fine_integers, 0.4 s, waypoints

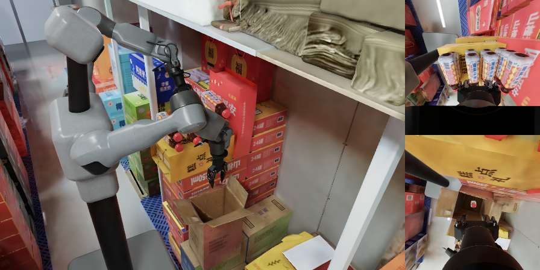R 492 -160 477, 0 0 -100, 96 29 0, 62. L 472 103 742, 14 -40 -90, 99 8 12, 63. Camera -7 -1054 1428, 36 75 -55, 90 -43 0
49155,-15986,47711,-18664,-25259,-57,6194,47197,10347,74189,18831,19831,-2744,6342

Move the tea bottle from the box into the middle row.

49167,-15983,47708,-18668,-25265,-72,6188,38613,9693,74236,18738,20191,-3160,6328
